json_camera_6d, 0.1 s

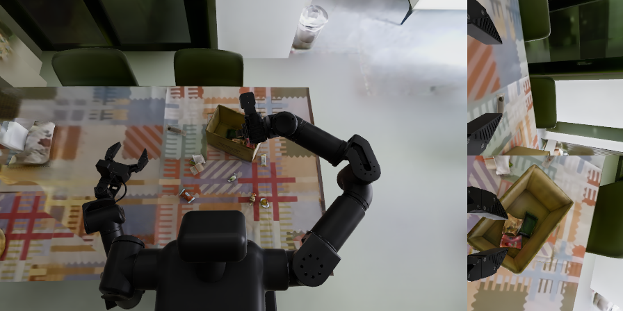R 60 -98 1136, -10 -2 100, 97 -23 9, 51. L -417 -49 1167, 22 -78 58, 97 24 -5, 108. Camera 1237, 1 -34 -94
{"right": {"position": [0.060, -0.098, 1.136], "rotation": [-0.228, -0.973, -0.039, 0.969, -0.231, 0.090], "gripper": 0.051}, "left": {"position": [-0.417, -0.049, 1.167], "rotation": [0.096, -0.574, -0.813, 0.970, 0.238, -0.053], "gripper": 0.108}}

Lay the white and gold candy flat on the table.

{"right": {"position": [0.095, -0.049, 1.122], "rotation": [-0.224, -0.972, -0.066, 0.969, -0.230, 0.092], "gripper": 0.052}, "left": {"position": [-0.417, -0.049, 1.167], "rotation": [0.096, -0.574, -0.813, 0.970, 0.238, -0.053], "gripper": 0.108}}
